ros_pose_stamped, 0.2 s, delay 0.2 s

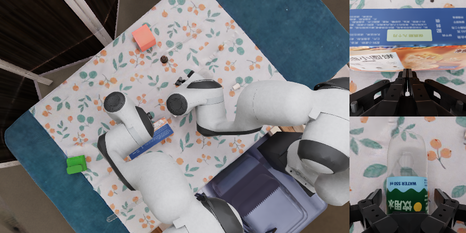R 496 -78 31, 6 -34 -94, -98 -18 1, 85. L 511 185 48, -27 4 -96, 12 99 1, 1. Camera 431 82 1247, 3 -2 -100, -63 -77 0
right_pose: {position: {x: 0.4963, y: -0.0782, z: 0.0308}, orientation: {x: 0.758, y: -0.628, z: 0.132, w: 0.115}}
right_gripper: {position: 0.0849}
left_pose: {position: {x: 0.5105, y: 0.1852, z: 0.0481}, orientation: {x: -0.061, y: -0.988, z: -0.012, w: 0.140}}
left_gripper: {position: 0.0013}

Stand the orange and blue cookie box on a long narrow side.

left_pose: {position: {x: 0.5117, y: 0.1839, z: 0.0414}, orientation: {x: -0.060, y: -0.989, z: -0.009, w: 0.137}}
left_gripper: {position: 0.0001}
